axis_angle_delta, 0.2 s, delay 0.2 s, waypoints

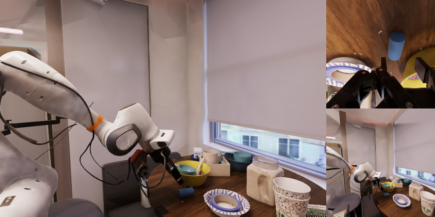R 463 3 81, 54 -4 -84, 15 99 5, 47. Camera 132 -539 392, 45 89 -6, 89 -45 -1

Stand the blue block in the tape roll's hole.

position: 1.5 0.1 -4.0; rotation: 0.31 -0.79 -0.53 0.3
